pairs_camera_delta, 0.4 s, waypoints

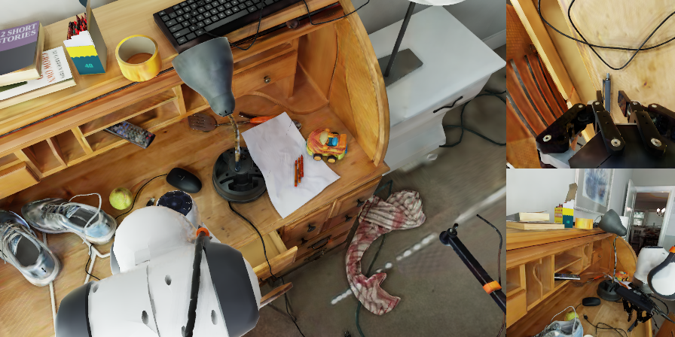R -158 228 1161, -2 46 89, -11 -88 46, 30. Camera 1311, 0 -49 -87

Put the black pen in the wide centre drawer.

position x=-6 y=+20 z=+37 rotation rx=-1.4 ry=-0.2 rz=-2.4 grip=+1
